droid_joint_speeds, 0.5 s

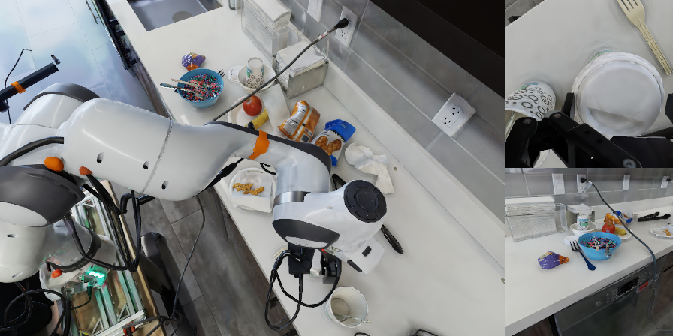R joints -23 24 -12 -97 7 122 -7, 558 -361 123, 1 1 -100, 51 86 1, 88. Camera 313 -444 880, 25 44 -86, 87 -49 0

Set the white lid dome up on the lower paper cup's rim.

[0.00, -0.02, 0.00, 0.02, -0.01, -0.04, 0.01, 0.00]
